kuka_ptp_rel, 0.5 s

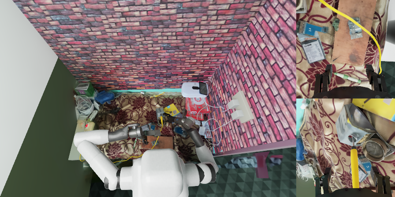R joints 4 30 -13 -113 133 19 -67, 423 -121 142, 44 52 -73, -58 -46 -67, 72. L joints -82 47 97 -130 -69 68 -8, 250 53 175, 3 -25 -97, -100 -3 -2, 62. Camera 46 36 1285, 45 -1 -89, -6 -100 -2

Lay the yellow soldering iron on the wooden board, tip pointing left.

R: PTP_REL {A1 0.35, A2 1.20, A3 -0.90, A4 -0.02, A5 0.54, A6 -0.77, A7 0.73}
L: PTP_REL {A1 -5.49, A2 -3.25, A3 5.10, A4 0.48, A5 -4.24, A6 -1.76, A7 1.42}
L: GRIP(61.4)
